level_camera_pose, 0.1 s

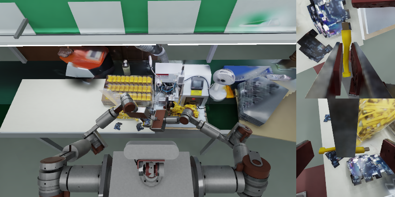R -33 1202 527, -82 53 22, 26 0 96, 83. L -49 1207 530, 36 93 -9, 90 -37 -25, 9. Camera 1302, -1 86 51, 100 2 0
R492801382418553522526500596083 L488802383536593491590463475009

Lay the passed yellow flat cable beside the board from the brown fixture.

R499800381418553522526500596084 L483802383534594492592465480002
